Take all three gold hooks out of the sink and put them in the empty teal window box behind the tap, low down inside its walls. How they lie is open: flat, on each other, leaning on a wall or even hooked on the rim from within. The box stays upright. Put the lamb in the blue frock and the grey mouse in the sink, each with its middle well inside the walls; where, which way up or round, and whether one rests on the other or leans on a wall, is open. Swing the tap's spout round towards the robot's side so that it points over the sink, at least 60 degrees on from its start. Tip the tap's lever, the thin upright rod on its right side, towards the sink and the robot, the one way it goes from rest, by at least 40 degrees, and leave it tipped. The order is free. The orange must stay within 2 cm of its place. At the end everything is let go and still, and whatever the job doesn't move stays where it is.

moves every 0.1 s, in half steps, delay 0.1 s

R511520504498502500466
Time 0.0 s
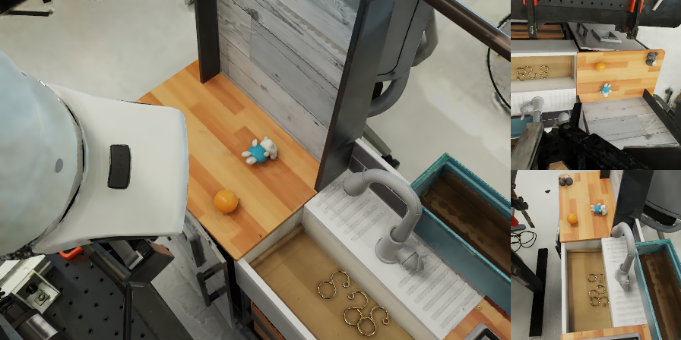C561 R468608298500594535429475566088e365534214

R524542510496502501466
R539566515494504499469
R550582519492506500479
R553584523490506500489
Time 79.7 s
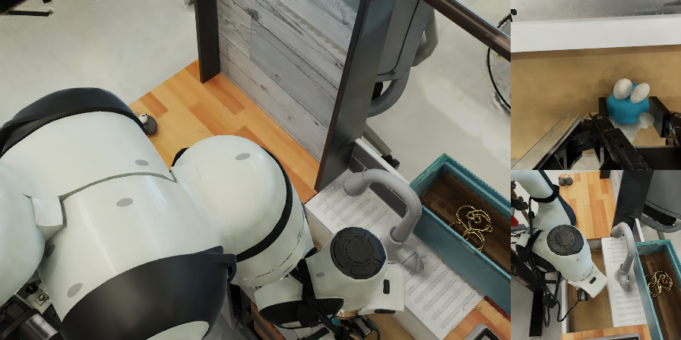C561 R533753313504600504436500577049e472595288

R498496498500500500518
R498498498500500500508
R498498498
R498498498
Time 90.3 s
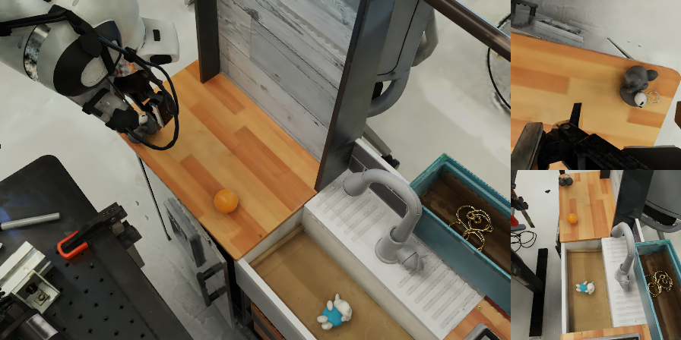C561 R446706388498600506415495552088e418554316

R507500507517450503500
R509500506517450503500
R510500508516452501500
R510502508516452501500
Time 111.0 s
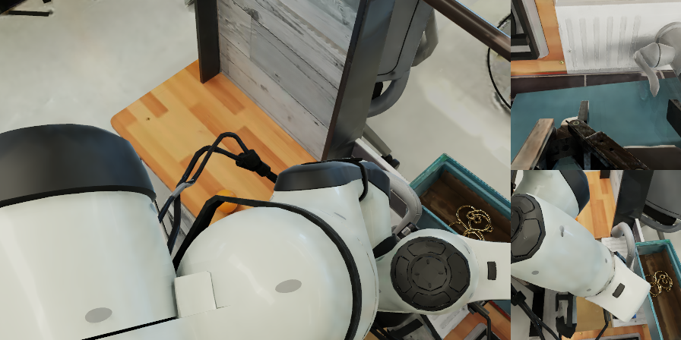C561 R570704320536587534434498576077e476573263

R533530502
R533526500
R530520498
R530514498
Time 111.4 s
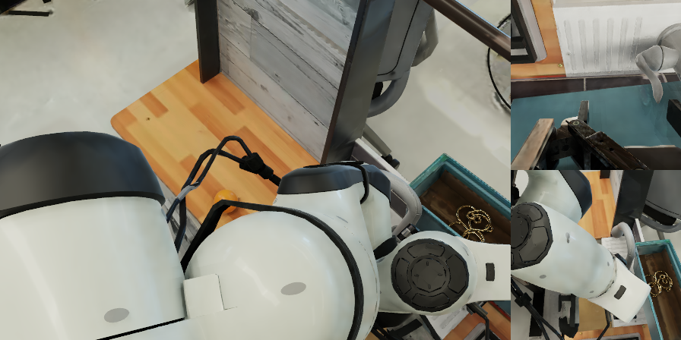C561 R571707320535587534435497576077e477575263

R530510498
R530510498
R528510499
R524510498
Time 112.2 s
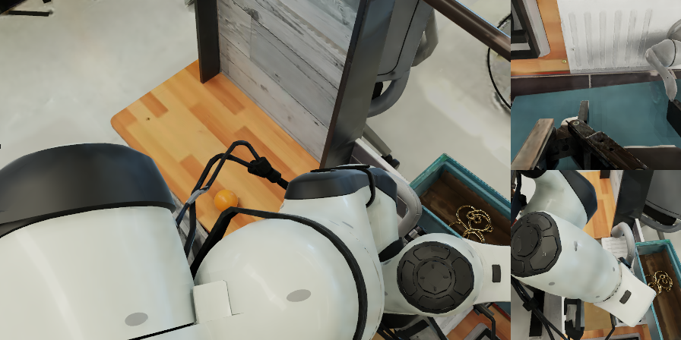C561 R574708320537586534435498576077e478579263

hold
R496496501
R496494501
R496494501
R496494501
R496494501
R496494501
R496494501
R496494501
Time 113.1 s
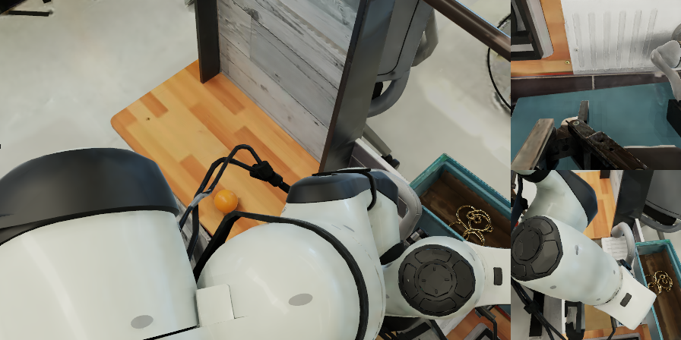C561 R575709320538586534435498576077e478579263

R487496494
R475498488
R466498482
R461500477
R458500473
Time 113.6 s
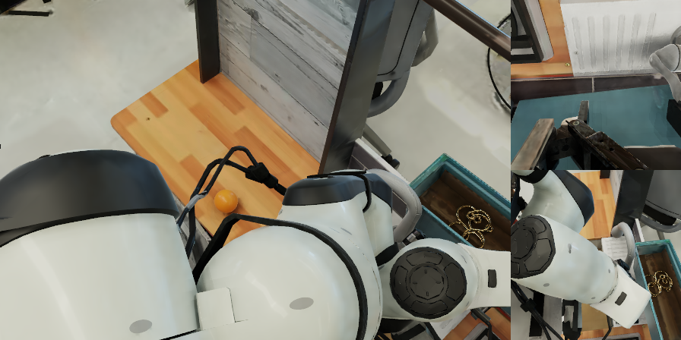C561 R573709319539586533436499577077e478579263

R458502473
R461504475
R465506478
R470506481
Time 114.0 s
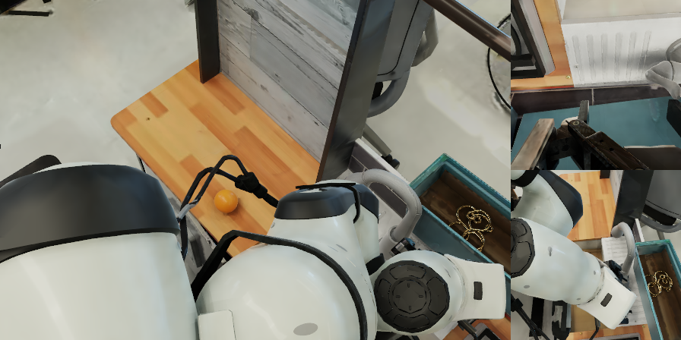C561 R569711316539586533437498578077e478578260

R477502486
R479502488
R481502487
R479504488
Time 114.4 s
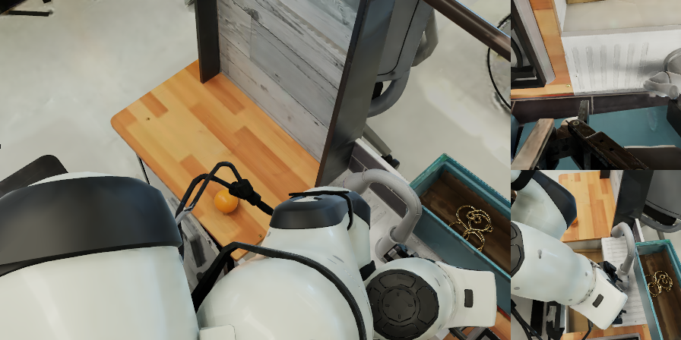C561 R567712314538586533437498578077e478578258

R481506485
R484504489
R488502492
R491500494
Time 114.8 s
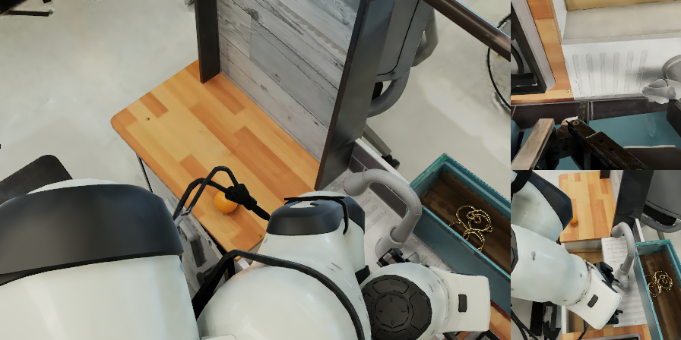C561 R565713313538586533437498578077e478578257

R493498495
R493498495
R493498495
R495498495
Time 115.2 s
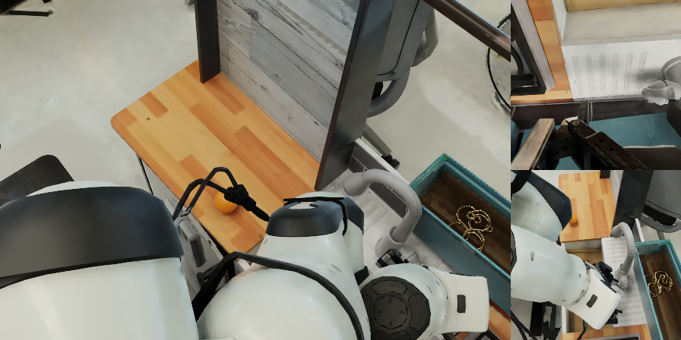C561 R565713313538586533437498577077e478578257

R497498496
hold
hold
hold
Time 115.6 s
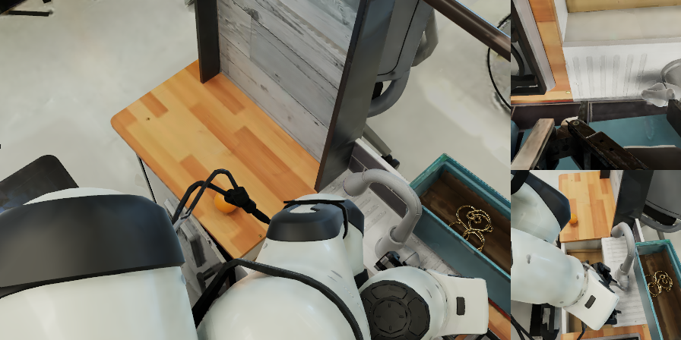C561 R564713312538586534435498576077e478577256

hold
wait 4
R496476499500500502460
R491450496498500502460
R471418497498500502460
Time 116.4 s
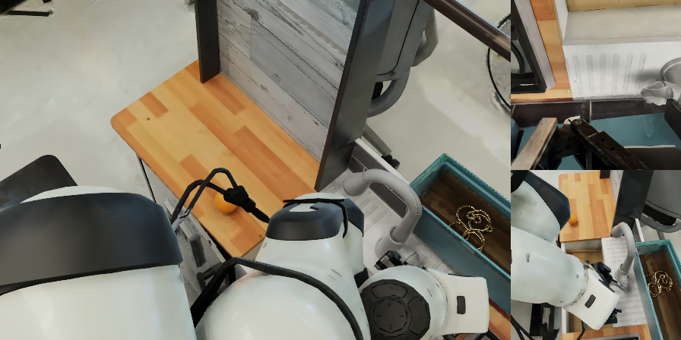C561 R564712312538586534435499576073e478577256

R451396499497500505463
R420384505496500509473
R394378508492500512482
R379382525490500514493
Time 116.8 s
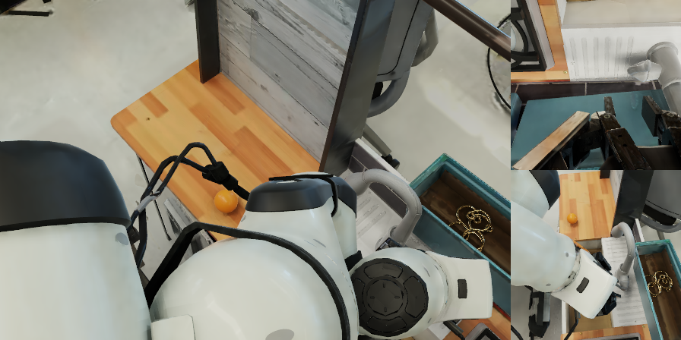C561 R560698313538586533434500575030e473563257

R371384541488500514500
R390406553490500512500
R413424559492502510500
R434442561491504508500
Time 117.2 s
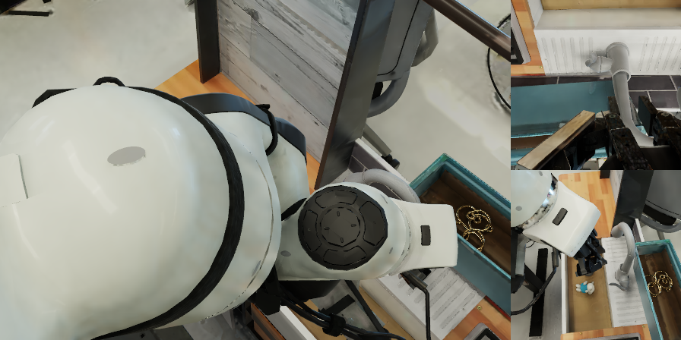C561 R543683321533589531432500574026e461546264

R457464543493504507500
R471472552495504507500
R479474563497504507500
R484474574497504505500
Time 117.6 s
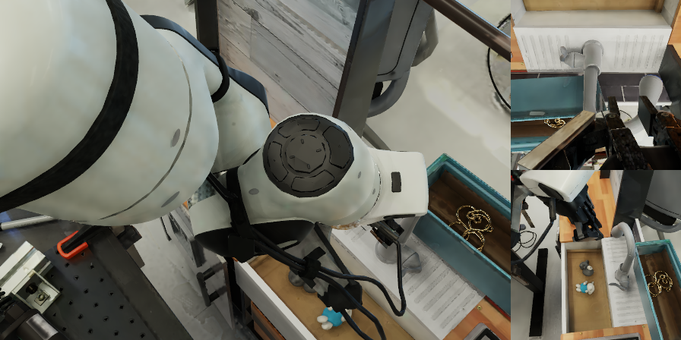C561 R536677329531591529432500573026e452540271

R493478562
R517482570
R542486571499502504500
R550490562
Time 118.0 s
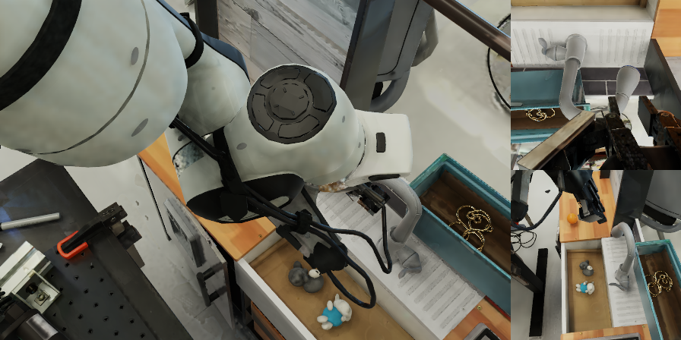C561 R532674338530591527432501573026e447538278

R571498564
R584510568
R581520560
R581536560
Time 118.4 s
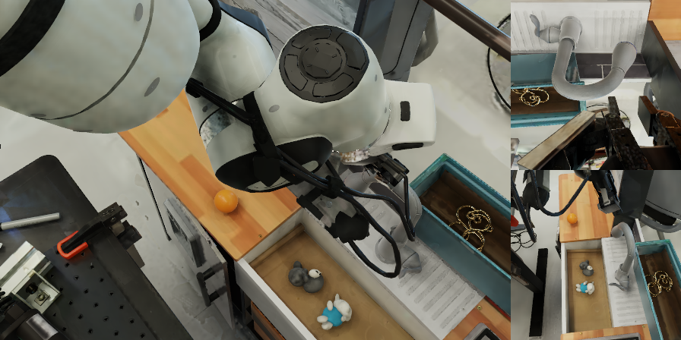C561 R538670346529592528432499574026e447540282

R580550558
R563570545
R547586534
R515578513
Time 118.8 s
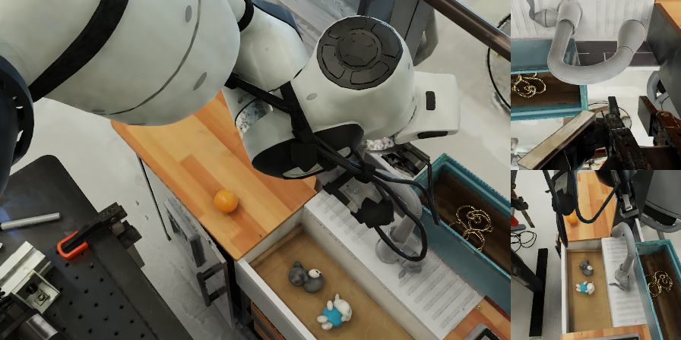C561 R545675352529592528433499574026e451546286

R492562501
R479536488
R467520476
R466510460
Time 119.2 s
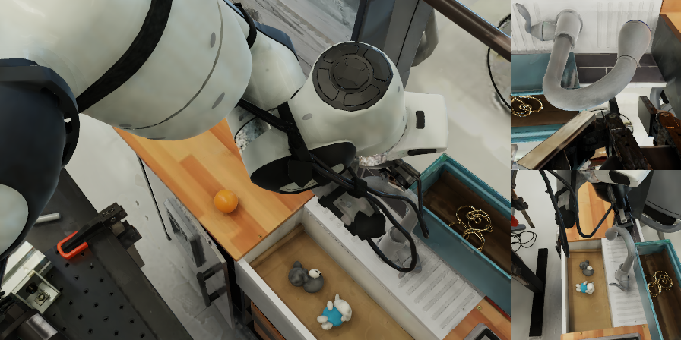C561 R544682351528592526433499574026e454551288

R465502445
R475494433
R484490428
R497490429
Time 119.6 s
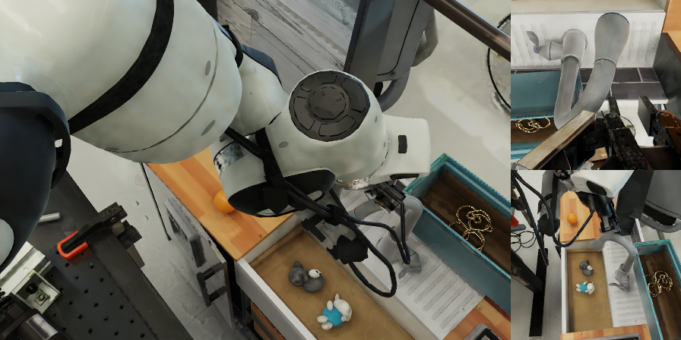C561 R539685343529592526433500575026e455548284

R508490433
R495470464
R480450494
R469436518
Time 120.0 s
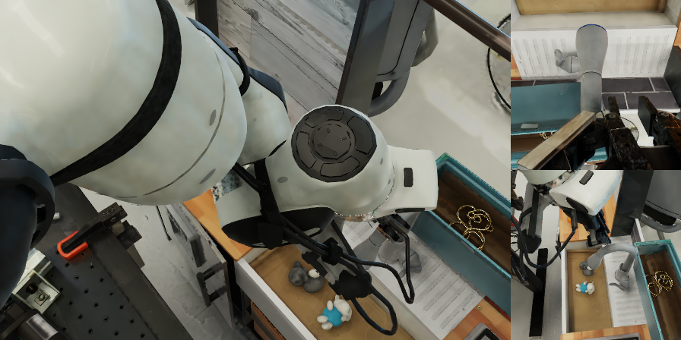C561 R539684333528592526434499575026e456545277

R459428530
R466446525
R478466512
R490486502
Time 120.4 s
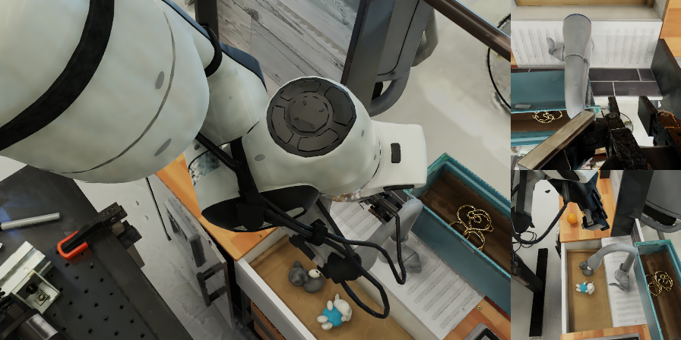C561 R535675336530591527432500573026e450539277

R497496496
hold
hold
R503498504
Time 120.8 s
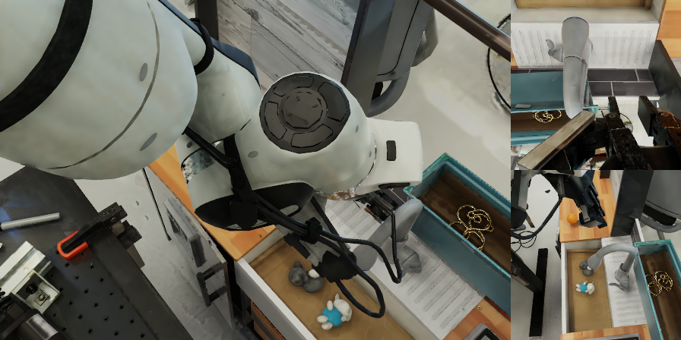C561 R534674336530592527432500574026e448538276

R503496506
R505496505
R505498505
R507500503
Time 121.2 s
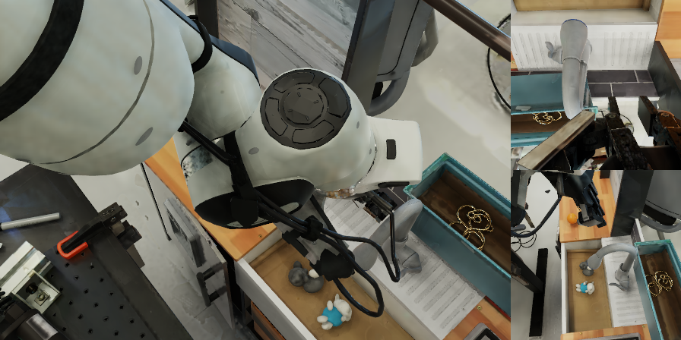C561 R533674336529592527433500574026e447538277

R505502503
R504502501
R502504502
R502504502
R502504502
R483496495496500503540
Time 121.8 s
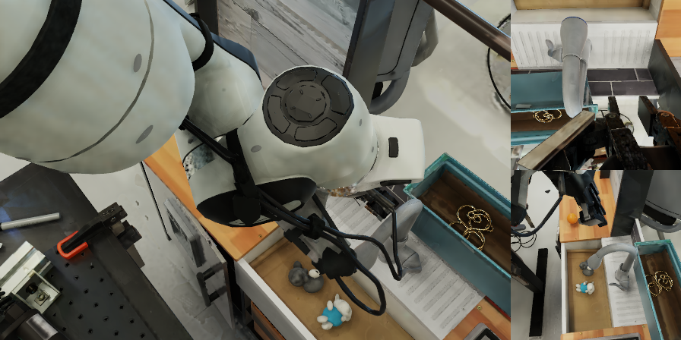C561 R534673336529592527433500574026e447537277

R463488489493500505540
R438474483490500510540
R418460477488500512540
R416456473490500512540
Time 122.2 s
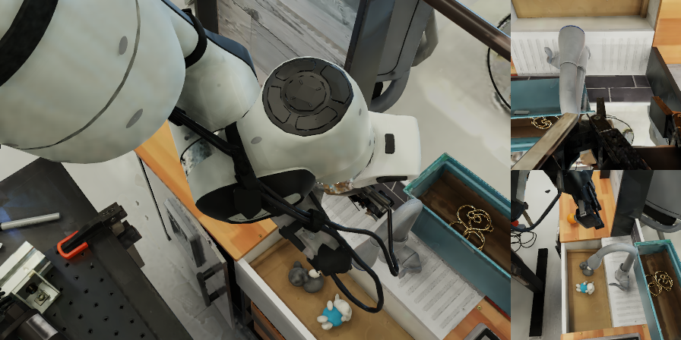C561 R530673336526594523433500574053e444536278

R414456467492500510531
R420460466492502510521
R428468465491502508512
R438472471493500507500
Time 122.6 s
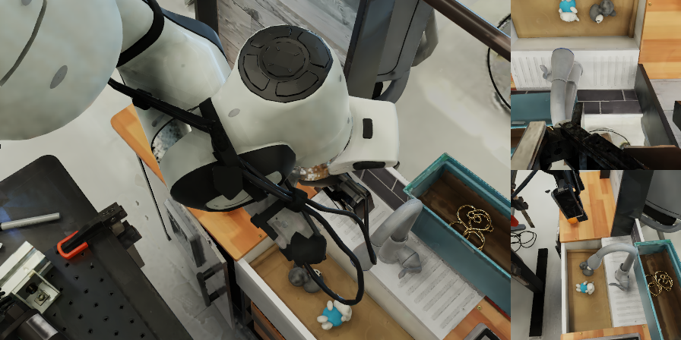C561 R521668333520596519433500574087e436530277

R447478476495500505500
R455482480
R460484481496500503500
R462486483
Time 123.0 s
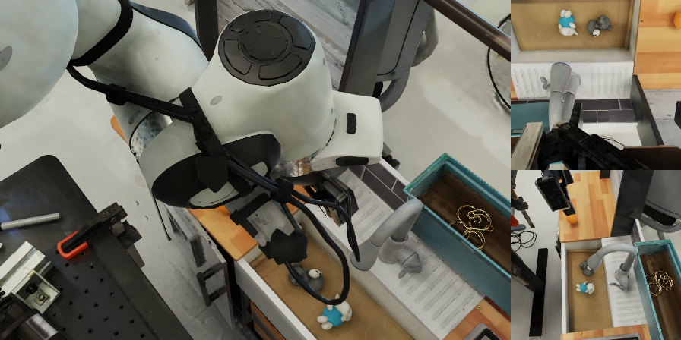C561 R515665331518597516433500574088e432527274

R464486484496500503500
R466486484
R467486486499500504500
R473488487
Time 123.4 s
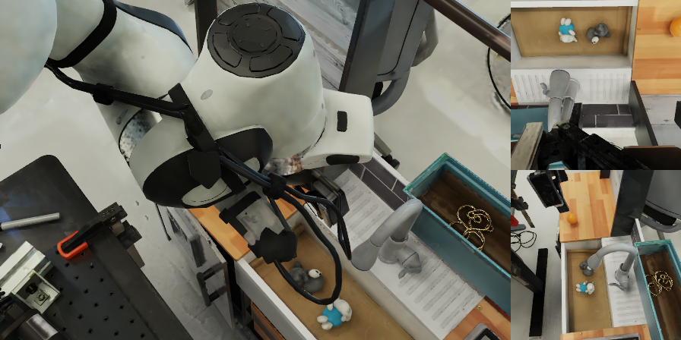C561 R512664330516598514433500574088e430526273

R478488490
R482490491
R484494493
R484494493
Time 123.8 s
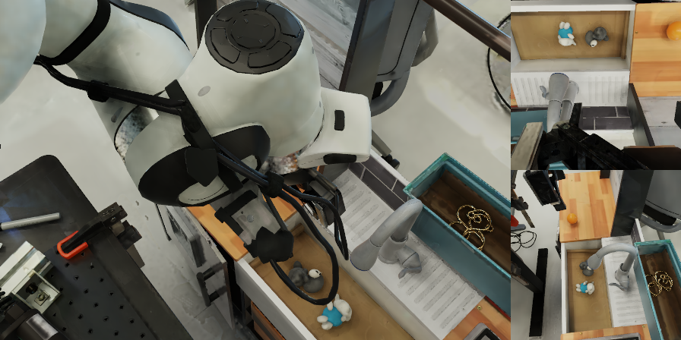C561 R511663330515598514433500574088e429525273

R484494493
R487494494
R491494496
R496496499
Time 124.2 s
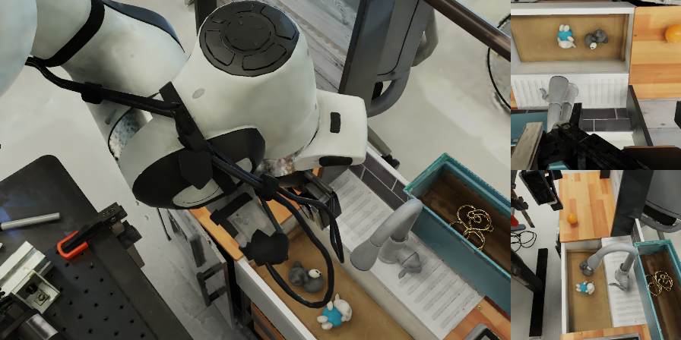C561 R510663329515598514433500574088e428525272

hold
hold
R502502502
R503502504
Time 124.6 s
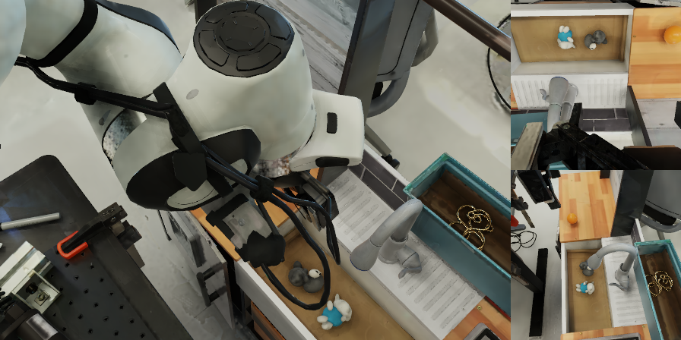C561 R509662328515598514433499574088e427524271

R503502504
R503502504
R503502504
R503502504
